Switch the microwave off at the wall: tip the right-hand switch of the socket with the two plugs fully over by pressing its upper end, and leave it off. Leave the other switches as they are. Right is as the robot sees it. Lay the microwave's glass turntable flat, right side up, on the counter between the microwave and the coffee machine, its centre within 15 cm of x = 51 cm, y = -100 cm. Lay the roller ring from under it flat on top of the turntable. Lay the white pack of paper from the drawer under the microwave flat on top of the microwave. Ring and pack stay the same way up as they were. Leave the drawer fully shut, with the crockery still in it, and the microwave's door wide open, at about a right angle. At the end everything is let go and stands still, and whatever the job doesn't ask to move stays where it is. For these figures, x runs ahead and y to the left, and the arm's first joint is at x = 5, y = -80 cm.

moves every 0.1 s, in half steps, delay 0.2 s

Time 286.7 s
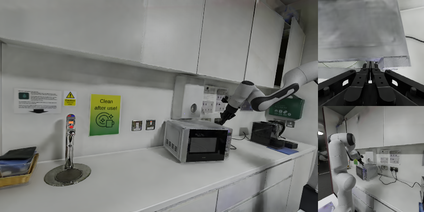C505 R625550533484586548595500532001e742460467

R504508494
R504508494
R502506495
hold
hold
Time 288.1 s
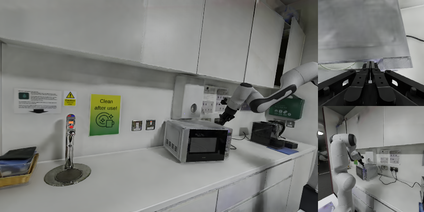C505 R625553535485587548595499531001e741461470

R504522482
R507516472
R508512465
R507506444
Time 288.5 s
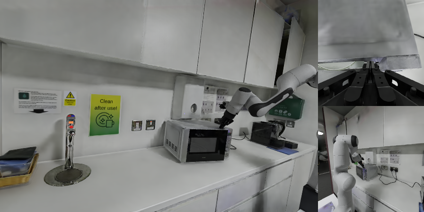C505 R625561535485587547595500531001e738462474

R502502431
R501498451
R500498453
R496500448
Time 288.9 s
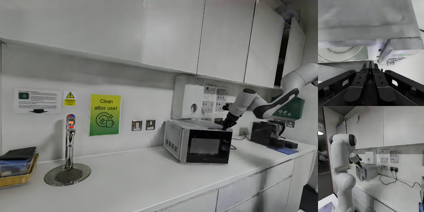C505 R626562524484586548595500531001e740461469

R492502426
R491498422
R486498433
R482500434
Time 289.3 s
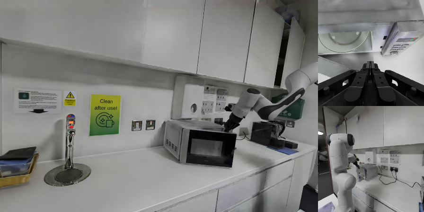C505 R625563512484586548595500531001e741461465

R487500460
R483500459
R477500453
R468500431
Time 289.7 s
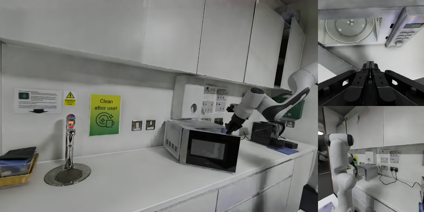C505 R622562500484586548595500531001e740461464

R465498434
R460498442
R457500446
R452500445
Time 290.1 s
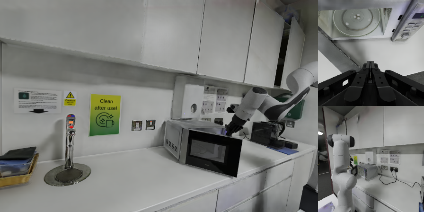C505 R617562488484586548595500531001e736462466

R450500446
R447500449e442528521
R443500455e439530514
R442500457
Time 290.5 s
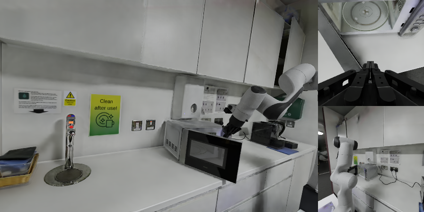C505 R607562476484587547595500531001e725466474

R441500460
R436502466
R438500470
R445500478
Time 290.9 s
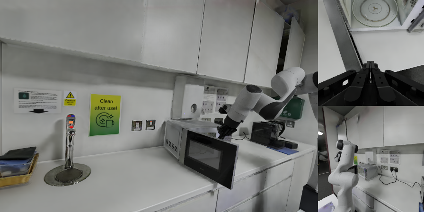C505 R596563466484587547595500531001e713473476

R456500484
R464500488
R469500490
R476500492
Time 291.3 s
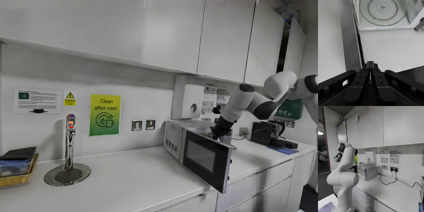C505 R586563462485587547595500531001e704480476

R481500494
R482500496
R482500496
R483502495
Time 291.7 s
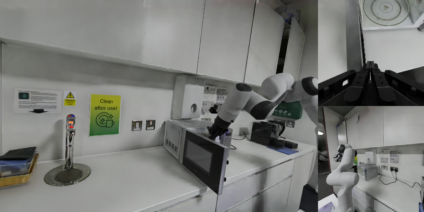C505 R581562460485587547595500531001e700484475

R483502495
R486502497
R489500500
R496500499
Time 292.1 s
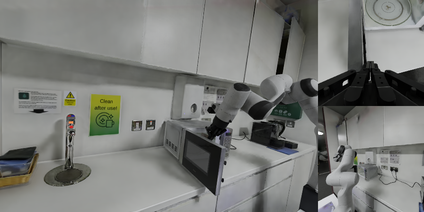C505 R579563459485587547595500531001e698486474

R498500501
hold
hold
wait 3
R522510513512492498528
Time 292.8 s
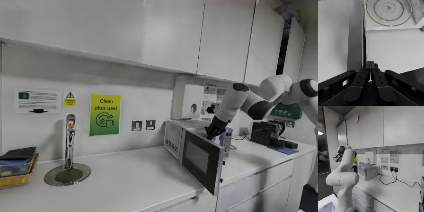C505 R578563459485586548595500531001e697487474

R546520526523482494528
R560528531530478493524
R554524531528478494516
R540524534524478491508
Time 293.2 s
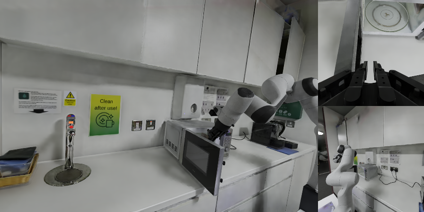C505 R583565462483581556592492538017e700484473

R534528534523478487500
R524528536522478484500
R519528536521478482500
R511528536520480480500
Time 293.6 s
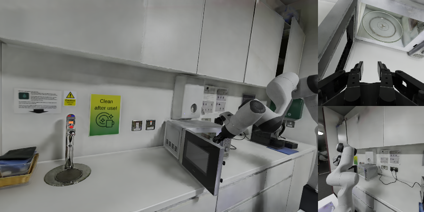C505 R591570469480571567583477550029e704480474

R507530538520480480500
R503532537520480478500
R502534535519480476500
R500532536519480476500
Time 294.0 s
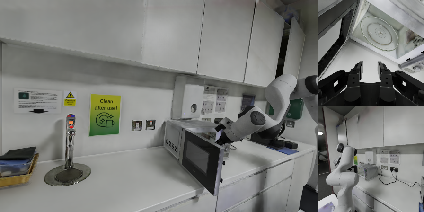C505 R594576477479564574570456557029e703481474

R500532536520480478500
R501532538520480478500
R502532535519480476500
R500530536519480476500
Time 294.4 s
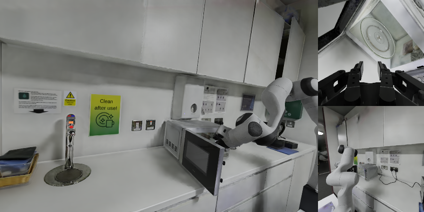C505 R594583485478556580552437558029e700484476

R500530536520480478500
R502532535520480478500
R502532535519480476500
R500532536519480476500
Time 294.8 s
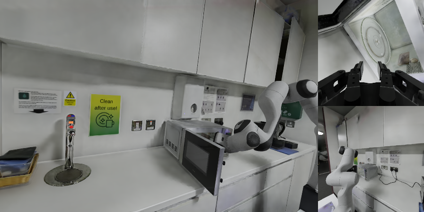C505 R594589492475548584531422554029e698487477

R501532538519480476500e489512498
R501530532518482479500e490512495
R501524525515486484500
R501518519512488487500
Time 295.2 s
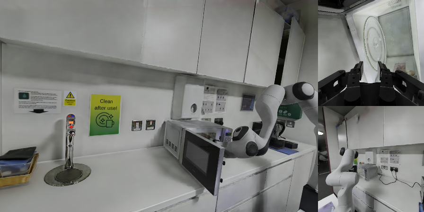C505 R594596500471541587508411545029e695490478

R500512513505494492500
R502510510504494494500
R499508509504492492500
R503514514505492492500
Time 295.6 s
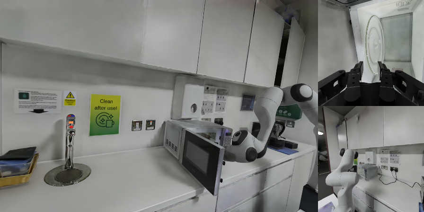C505 R594599504468537587498408538029e694491478

R502514512505494492500
R502512510506494493500
R502510510504494494500
R503508508502496495500
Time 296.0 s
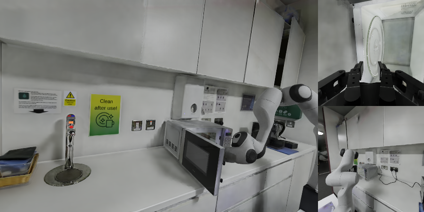C505 R594601506466535587490406534029e694492479

R501506504
hold
hold
hold
